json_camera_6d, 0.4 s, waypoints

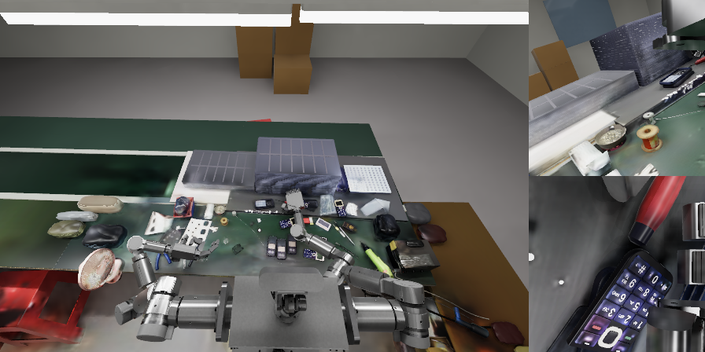R 182 174 1397, 9 41 91, -38 86 -35, 32, tips -59 -70 134, -66 -110 132, -41 -124 129, -5 -90 64. L -355 331 1145, 2 -52 85, 100 0 -2, 129, tips -62 47 147, -95 192 126, -74 219 119, -11 105 32. Camera 1220, -1 -62 -78
{"right": {"position": [0.182, 0.174, 1.397], "rotation": [0.922, 0.310, -0.233, -0.376, 0.859, -0.347], "gripper": 0.032, "thumb": [-0.059, -0.070, 0.134], "index": [-0.066, -0.110, 0.132], "middle": [-0.041, -0.124, 0.129], "ring": [-0.005, -0.090, 0.064]}, "left": {"position": [-0.355, 0.331, 1.145], "rotation": [-0.015, -0.854, -0.520, 1.000, -0.003, -0.023], "gripper": 0.129, "thumb": [-0.062, 0.047, 0.147], "index": [-0.095, 0.192, 0.126], "middle": [-0.074, 0.219, 0.119], "ring": [-0.011, 0.105, 0.032]}}

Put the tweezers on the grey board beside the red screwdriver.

{"right": {"position": [0.189, 0.174, 1.386], "rotation": [0.922, 0.310, -0.232, -0.375, 0.861, -0.344], "gripper": 0.035, "thumb": [-0.059, -0.070, 0.134], "index": [-0.066, -0.110, 0.132], "middle": [-0.041, -0.124, 0.129], "ring": [-0.006, -0.090, 0.064]}, "left": {"position": [-0.355, 0.331, 1.145], "rotation": [-0.014, -0.854, -0.520, 1.000, -0.003, -0.023], "gripper": 0.129, "thumb": [-0.062, 0.047, 0.147], "index": [-0.095, 0.192, 0.126], "middle": [-0.074, 0.219, 0.119], "ring": [-0.011, 0.105, 0.032]}}
